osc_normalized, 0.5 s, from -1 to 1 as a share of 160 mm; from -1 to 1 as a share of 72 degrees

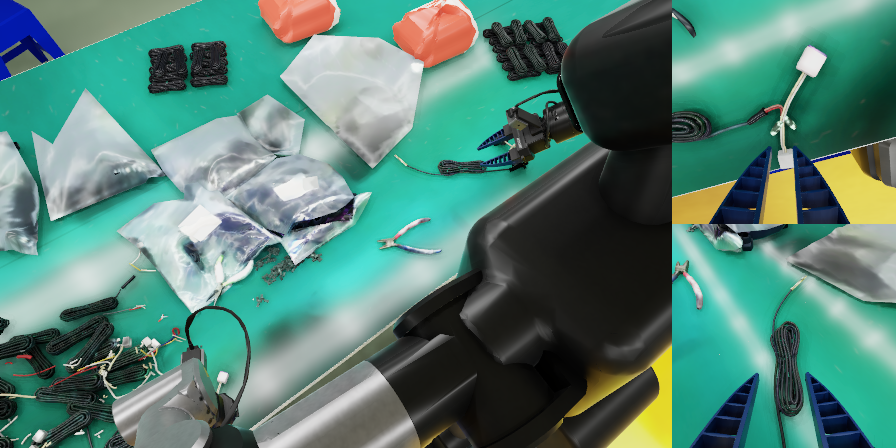R 343 -350 68, 46 62 -64, 81 -58 1, 46. L 202 521 42, 0 1 -100, -32 -95 -1, 21. Camera -10 383 963, 40 -29 -87, -59 -81 0

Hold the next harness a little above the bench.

[0.223, 0.773, 0.008, 0.153, -0.104, 0.004, 0.09, -0.008, 0.004, -0.128, 0.000, 0.000, 0.000, 0.60]
